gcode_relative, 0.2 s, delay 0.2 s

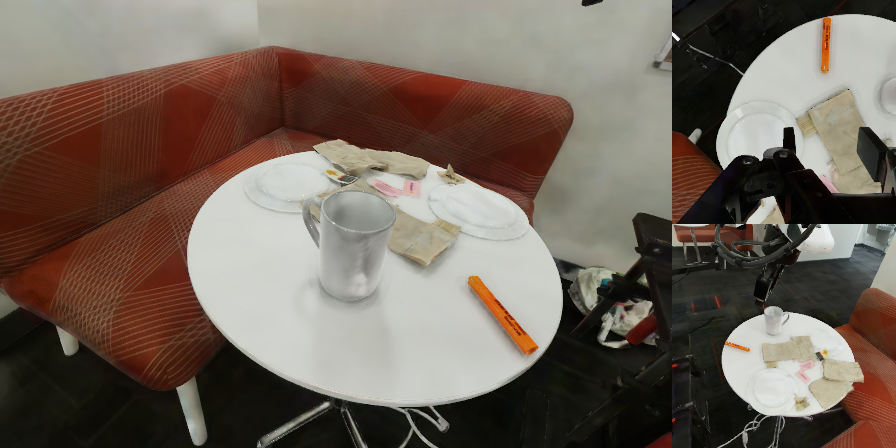R 454 -59 351, -19 28 -94, 64 76 10, 50. Camera 461 480 341, 36 -71 -60, -86 -51 8

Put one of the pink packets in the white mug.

G91 G1 X28.2 Y-18.5 Z-41.6 A-0.9 B0.7 C-6.1 S50.2
